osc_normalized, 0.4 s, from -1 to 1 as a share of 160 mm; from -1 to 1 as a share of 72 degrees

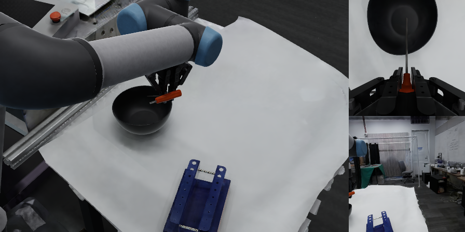R 564 173 169, -16 -7 -98, 96 -25 -14, 15. Camera -60 -436 999, 50 47 -72, 68 -73 0

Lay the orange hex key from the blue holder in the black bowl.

[0.038, 0.209, -0.061, 0.102, -0.059, 0.108, 0.99]
